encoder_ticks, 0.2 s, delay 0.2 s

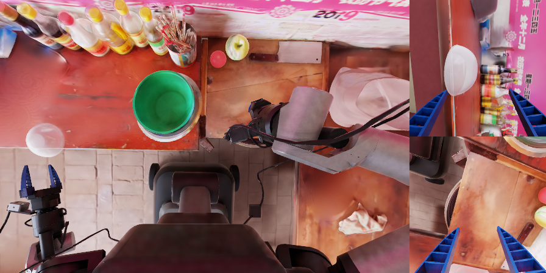R joints -101 -75 95 -124 88 -68 51, 315 -194 190, 3 1 -100, 94 34 4, 62. L joints 46 35 5 -75 23 -51 -21, 138 544 71, 95 26 -18, 18 4 98, 101. Camera 306 -4 827, -6 -5 -100, 1 -100 5
904,1196,3125,636,3045,1278,2626,62,2576,2444,2103,1199,2304,1463,1807,101

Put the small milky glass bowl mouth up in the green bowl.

904,1196,3125,636,3045,1278,2626,63,2504,2438,2081,1288,2293,1440,1804,102
